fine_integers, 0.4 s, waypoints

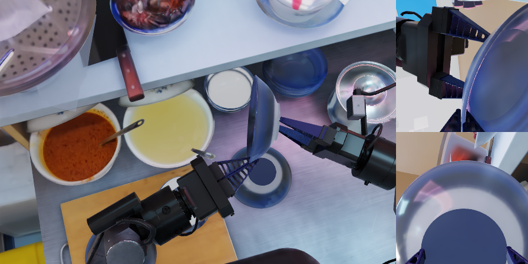R 387 -207 330, 66 75 9, 21 -6 -97, 70. L 331 -133 324, 27 -96 5, 96 27 6, 4. Camera 124 31 1084, 36 -10 -93, -26 -96 0
38711,-20694,32960,-14714,3886,-7464,6960,33079,-13304,32441,10077,12469,-9842,396

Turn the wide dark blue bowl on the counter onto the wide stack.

38614,-20727,32907,-14725,3832,-7403,8404,33158,-13168,32297,10114,12475,-9825,0
